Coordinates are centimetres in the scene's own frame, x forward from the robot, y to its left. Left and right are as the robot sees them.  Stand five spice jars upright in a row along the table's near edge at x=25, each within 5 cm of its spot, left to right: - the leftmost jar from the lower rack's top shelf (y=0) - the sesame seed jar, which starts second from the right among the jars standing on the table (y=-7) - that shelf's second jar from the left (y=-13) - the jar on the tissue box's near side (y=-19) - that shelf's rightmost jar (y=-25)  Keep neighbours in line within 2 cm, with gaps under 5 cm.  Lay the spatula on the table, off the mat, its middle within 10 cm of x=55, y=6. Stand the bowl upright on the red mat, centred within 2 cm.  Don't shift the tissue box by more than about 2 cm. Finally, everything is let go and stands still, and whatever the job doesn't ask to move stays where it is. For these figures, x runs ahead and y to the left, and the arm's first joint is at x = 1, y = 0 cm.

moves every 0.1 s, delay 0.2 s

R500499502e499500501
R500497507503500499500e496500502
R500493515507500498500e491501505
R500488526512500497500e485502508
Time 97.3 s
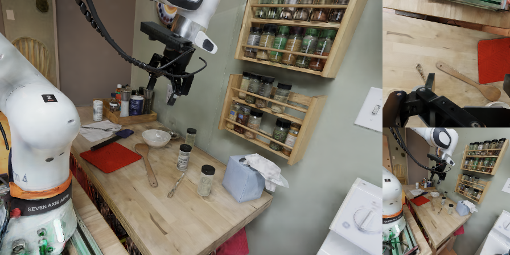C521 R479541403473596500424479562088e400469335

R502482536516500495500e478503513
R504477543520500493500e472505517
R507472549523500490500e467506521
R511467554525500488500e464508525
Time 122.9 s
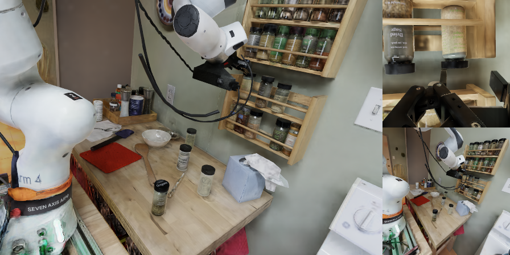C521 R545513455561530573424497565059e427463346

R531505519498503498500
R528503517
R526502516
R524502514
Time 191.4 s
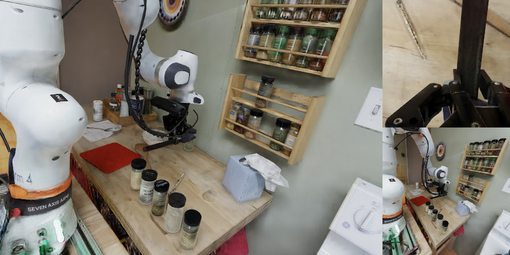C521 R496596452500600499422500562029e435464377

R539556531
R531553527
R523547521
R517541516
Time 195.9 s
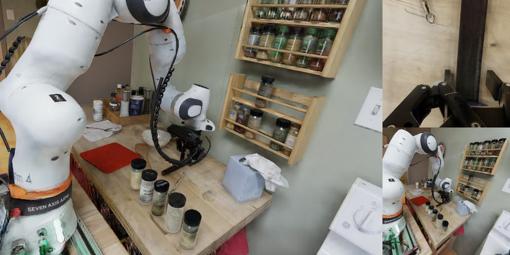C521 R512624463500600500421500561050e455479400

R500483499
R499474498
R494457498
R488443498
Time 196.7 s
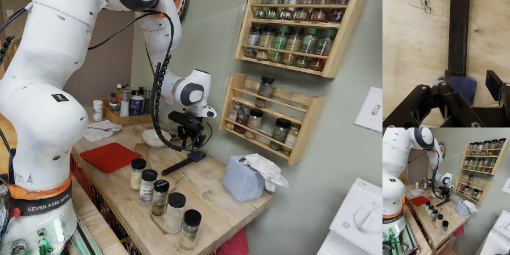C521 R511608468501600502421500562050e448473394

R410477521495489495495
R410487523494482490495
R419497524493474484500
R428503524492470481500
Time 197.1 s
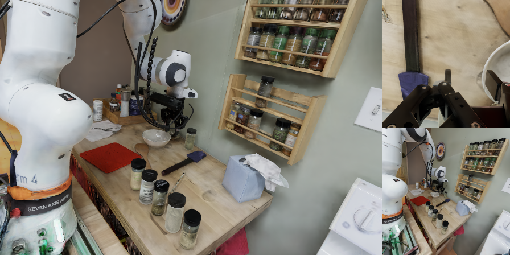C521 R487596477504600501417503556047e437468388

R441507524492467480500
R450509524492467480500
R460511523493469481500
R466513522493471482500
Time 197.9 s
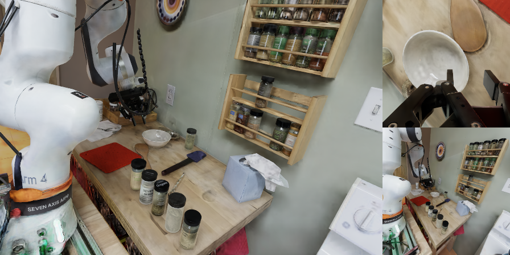C521 R451598491539592505408539499044e427468393

R502503506496497496500
R504502504497499497500
R505502503497499497500
R504502502497499497500
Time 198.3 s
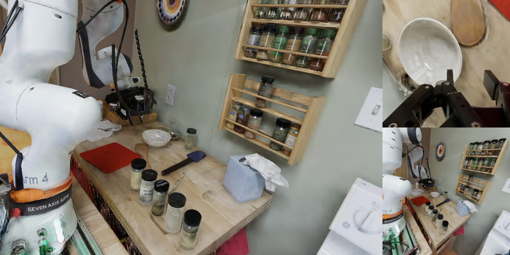C521 R449599494543590507410544492044e426469395

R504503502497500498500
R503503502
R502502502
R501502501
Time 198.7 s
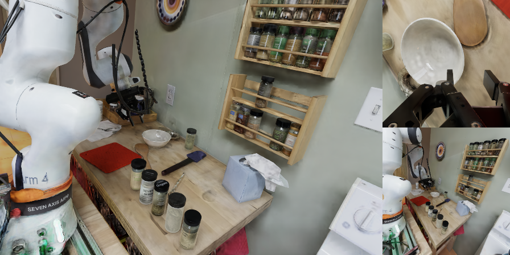C521 R449599494545589506411545491044e426469396

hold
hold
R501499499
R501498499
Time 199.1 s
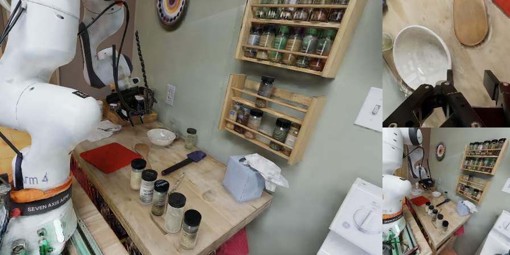C521 R450600495545589504411545491044e426470397

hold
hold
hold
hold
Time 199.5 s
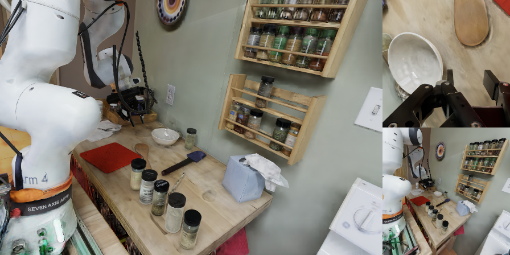C521 R450600495545589504411545491044e426470397

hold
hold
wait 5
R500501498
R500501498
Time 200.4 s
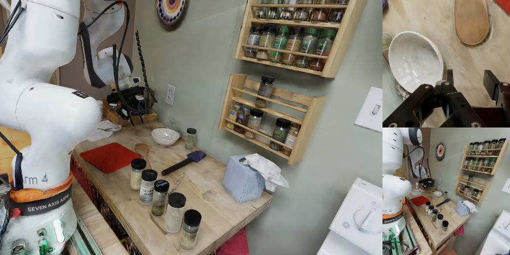C521 R450599495545589505411545490044e426470397

R500501498
R501502499
R502502500
R507503504
R512504508
R520507514
R526509521
R529513527
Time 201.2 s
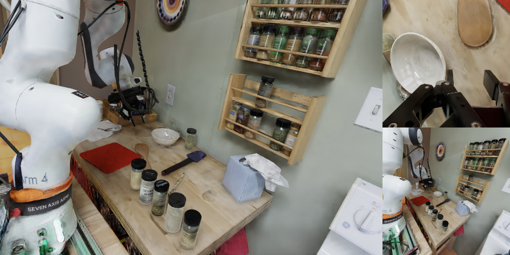C521 R452599494545589504411546490044e427470397

R529518531
R525524528
R521529524
R516531520
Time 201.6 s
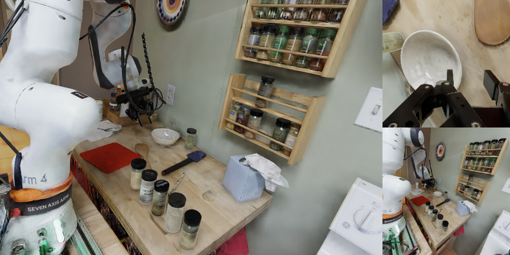C521 R460600498546589503412546491044e429472400

R513531517
R512529516
R513528515
R512525514502498499500
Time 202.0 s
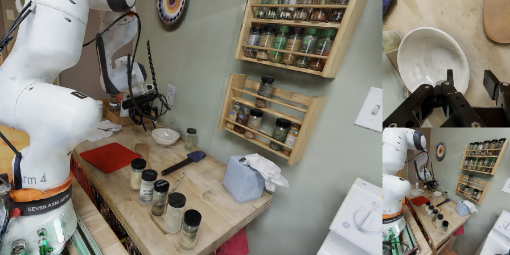C521 R465607500544590502411544491044e431475405

R512523514502499499500
R509520513503499499500
R507516513503499499500
R505512513503499499500
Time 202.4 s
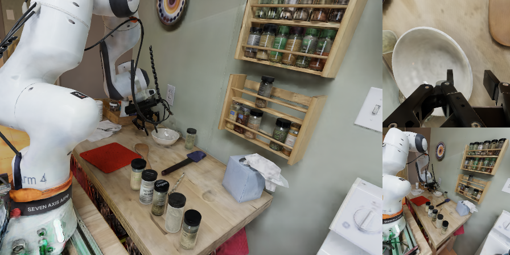C521 R467612500544590502411544490044e432478409

R504509512503500499500
R503508512503500499500
R503508512503500499500
R503508511503500499500
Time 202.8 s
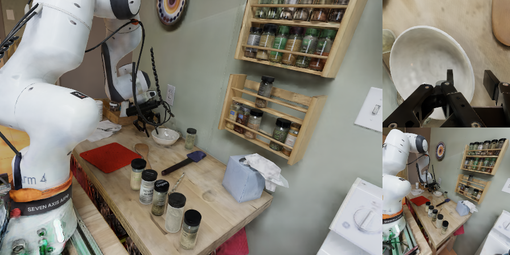C521 R468614501544590503411544489044e433479410

R502508509
R501506507
R500503504
R499500502
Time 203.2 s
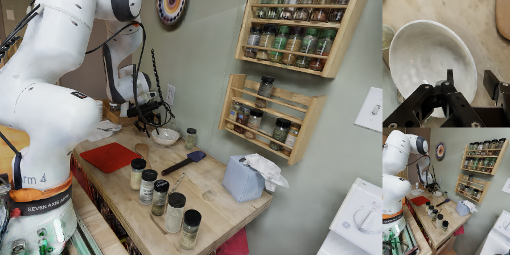C521 R469615503545589505411545490044e433480411

R499498500
R499497499
R499498499
R499498498
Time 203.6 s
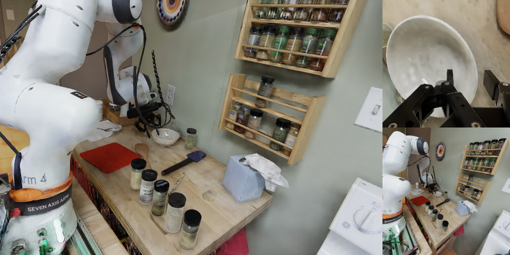C521 R469616504545589505411545490044e433481413

R500498498
R500498498
R500498498
R500498498
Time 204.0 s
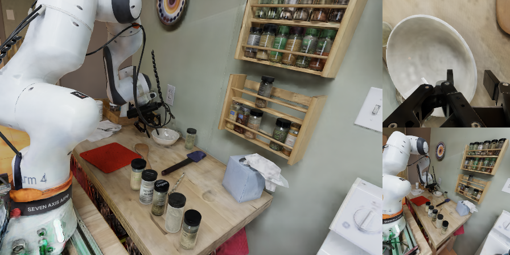C521 R469616504545589505411545490044e433481413

R499498498
R499498498
R499498498
R499499498
R500499497
R500500497
R500500497
R500500497
R500500498
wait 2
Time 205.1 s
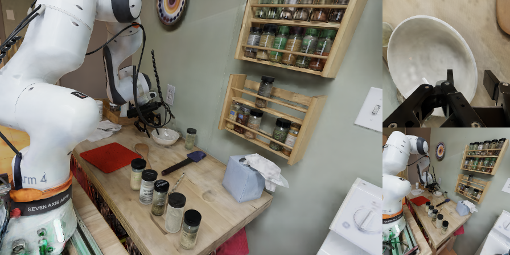C521 R469616504545589505411545490044e433481412

hold
R500500500499500500460
R500500500499500500460
R500500500499500500460
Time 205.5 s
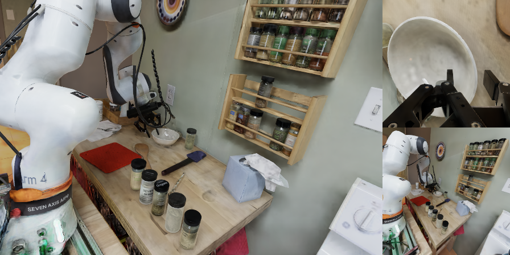C521 R469616504545589505411545490043e433481412

R500500500499500500467
R500500500499500500476
R500500500499500500485
R500500500500500500493
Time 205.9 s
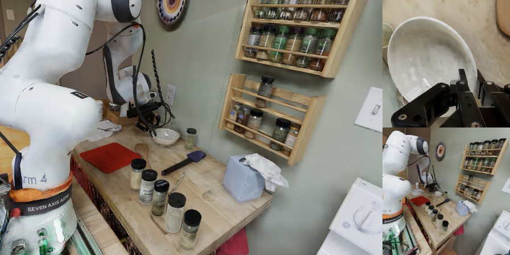C521 R469616504545589505411545490011e433481412

R500500500500500500493
R500500500500500500493
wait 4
R499498500
R499496499
R499489498
R499482497
R496469493
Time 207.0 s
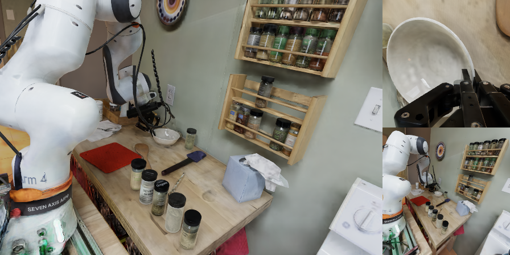C521 R469616504545589505411545490007e433480412

R494457489
R480457476500497500493
R468461463500495500493
R454473450500493500493
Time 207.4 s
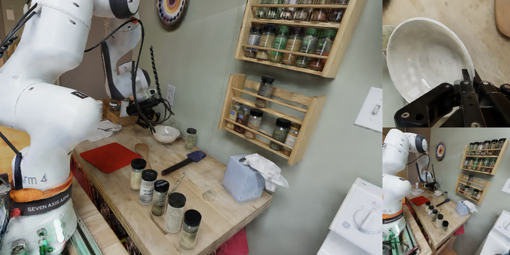C521 R468610503545589504411545491007e431478408

R446483442500492500493
R443488438501492499493
R443490438502493499493
R445490440504493499493
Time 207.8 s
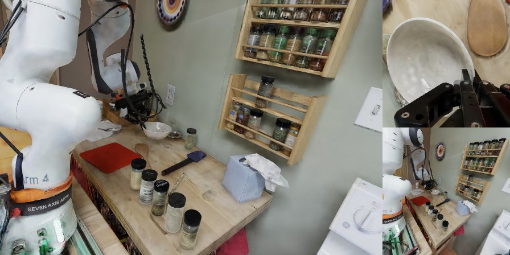C521 R455604491544590505412544484007e427470397

R446489442504492499493
R448489445505492499493
R449488447506492499493
R454490452506493499493
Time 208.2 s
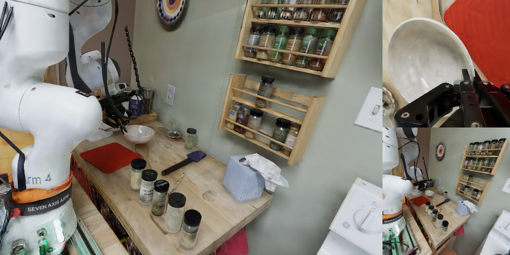C521 R438604472543590506413543476007e423465384

R458492456506494499493
R468499465505496499493
R476506472505497500493
R485511482505499500493
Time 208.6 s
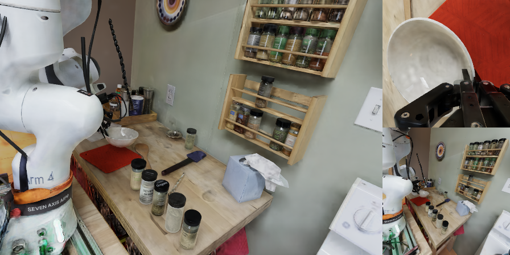C521 R423604457543590510415544470007e420462372

R491515490505500501493
R494515498505499501493
R494516503504499501493
R494516506504499502493
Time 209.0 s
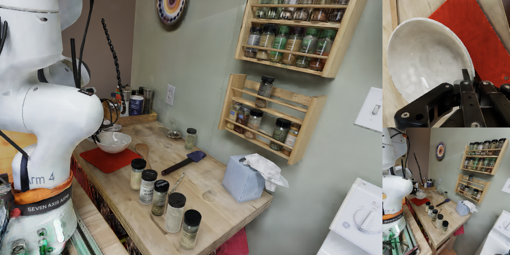C521 R420607449544589511416546469007e419462369

R494516508504500502493
R495515509504500502493
R496513510503500502493
R495510512503500502493
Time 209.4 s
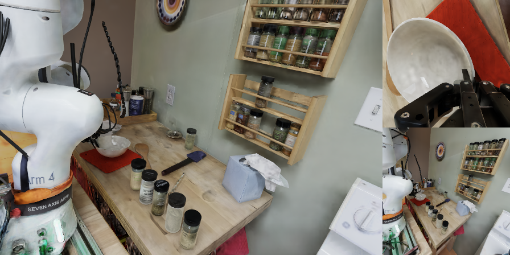C521 R419611447545589512417546469007e419462372

R495508513504499502493
R494505514504499502493
R494503514504499502493
R495502513504500503493
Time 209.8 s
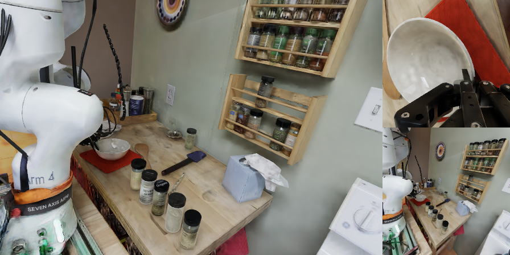C521 R420614446545589512417546469007e419463375

R495501514504500503493
R495501513504500502493
R496501511503499502493
R496502507
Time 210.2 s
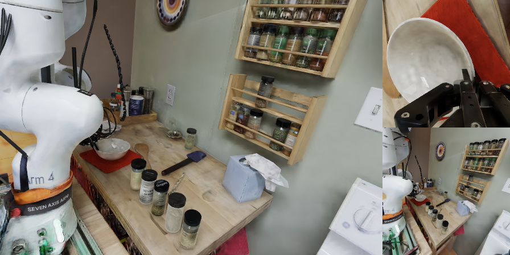C521 R419614448544589513416546470007e419463375

R498502503
hold
hold
hold
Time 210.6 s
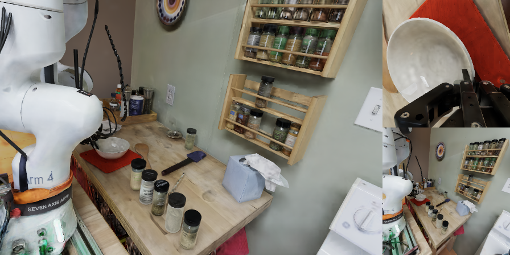C521 R418615450543589515416545471007e419463377

hold
R500499500500500500533
R500499500500500500533
R500499500500500500532
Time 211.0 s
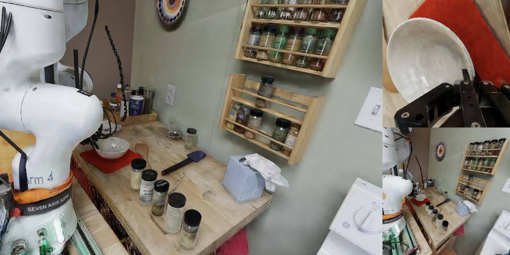C521 R418615450543589515416545471007e419463377

R500500498499500499523
R501500497499500499514
R501500497499500499506
R501500497
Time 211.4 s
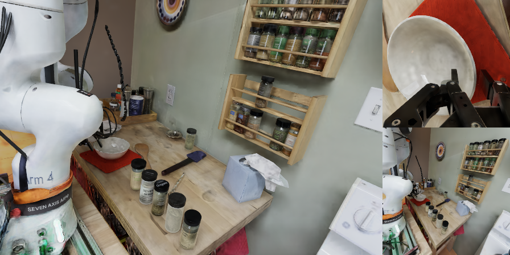C521 R418615450542589516416545471037e419463377

R501500497
R501500497
R501500497
R501500498
R500501498
hold
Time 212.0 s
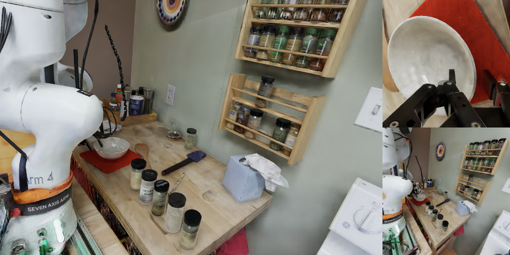C521 R418614450543589515416546471039e419463377

R498499498
R497497498
R494489497
R491481496
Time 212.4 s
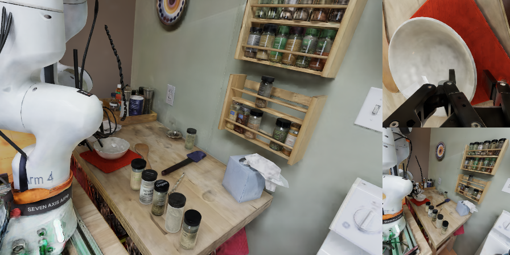C521 R418615450543589515416546471039e419463377

R493466502502502501500
R497453508504503502500
R518451525507508505500
R537455539509512507500
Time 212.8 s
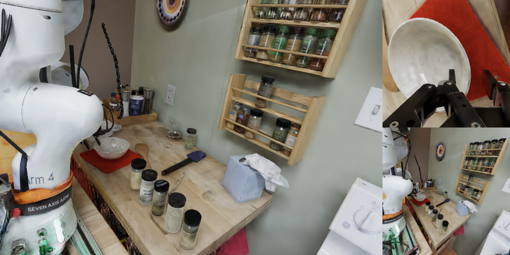C521 R416611450543589513415545472039e419462373

R554461551510517509500
R563467559510519511500
R565476565511519512500
R564483569511519512500
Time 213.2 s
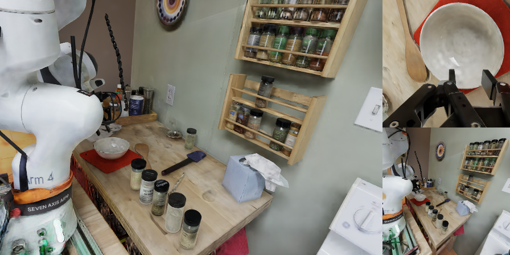C521 R425598459540591515410542487039e421461365

R563494570511519512500
R563503572510519512500
R564514573510518511500
R565521573510517511500
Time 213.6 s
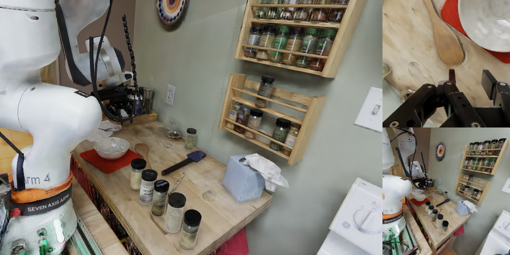C521 R444591476533593517406532511039e424462370

R566527573510516510500
R567530572510516509500
R567530571510516508500
R567529571510516508500
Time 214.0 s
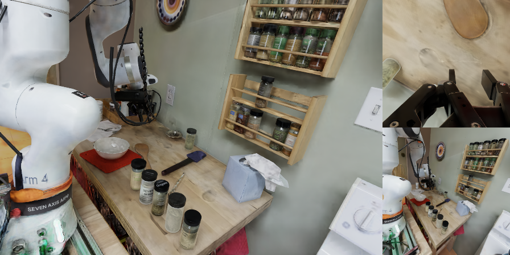C521 R461594493526595520407519531039e429466386

R563527567510514507500
R560524563509513506500
R549520553508510504500
R540516545507508503500
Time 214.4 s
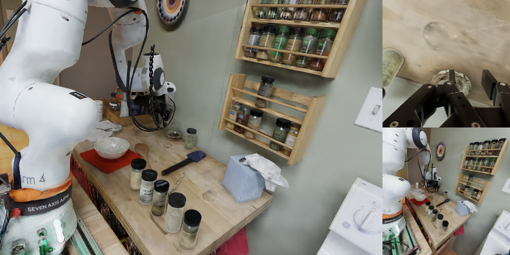C521 R478601509521595523413507548039e435474403

R529512533506505502500
R521507525505503501500
R516504517504501500500
R512501512503500500500
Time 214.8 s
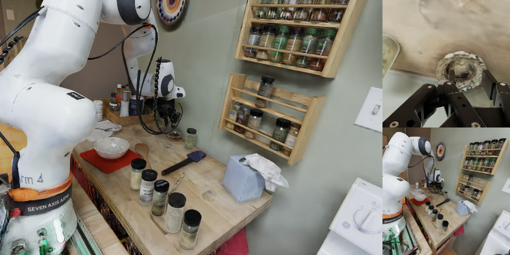C521 R487606519519595525417502556039e440482412

R511500509
R510500508
R510501507
R510501506
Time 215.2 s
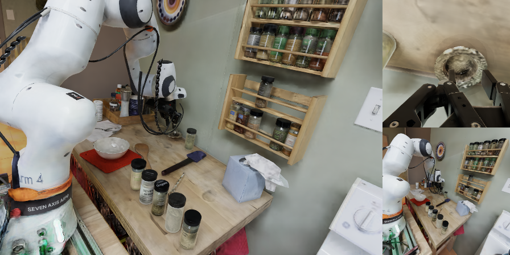C521 R488606521519595526418501557039e441483413

R509502505
R507502505
R503501503
R500500502
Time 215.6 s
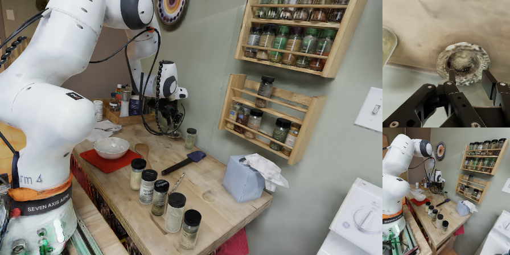C521 R490606522519594527418500557039e442484414

hold
hold
hold
hold
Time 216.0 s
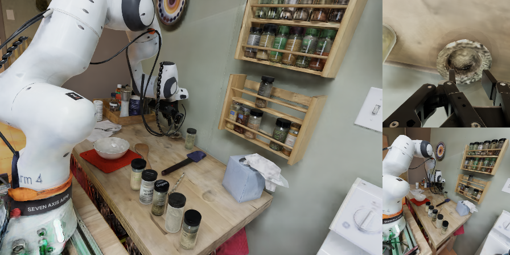C521 R490607523519594528417500556039e442485414

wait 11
R500501499500500500460
R501503500500500500460
R502508502500500500462
R503513505500500499472
